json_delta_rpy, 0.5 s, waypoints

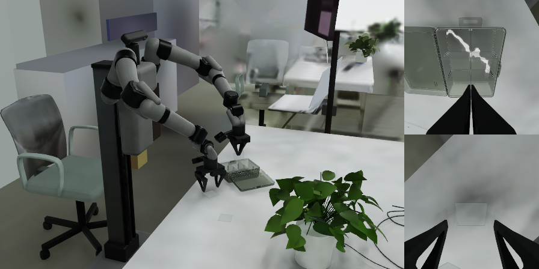R 416 -192 35, 1 0 -100, 58 81 0, 67. L 477 17 112, 2 2 -100, -68 73 0, 1. Camera 904 -1660 829, -32 88 -34, 94 34 0

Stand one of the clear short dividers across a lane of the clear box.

{"right": {"grip": 0.76}, "left": {"position": {"x": -0.7, "y": 0.1, "z": -11.0}, "rotation": {"roll": 0.1, "pitch": 0.0, "yaw": 0.2}, "grip": 0.00}}
